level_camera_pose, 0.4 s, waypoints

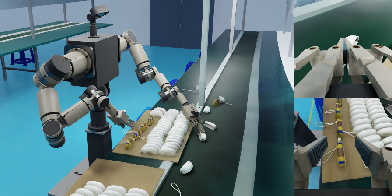R -100 741 1577, 32 70 64, 92 -6 -39, 52. L 326 835 1722, 44 58 -69, -84 -1 -55, 0. Camera 861, 0 34 94, 100 0 0
R475685644532570564592494461052 L582709681544558431416499445000

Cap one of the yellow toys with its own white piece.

R475685644533570564591494460052 L583706682545559432417500445040
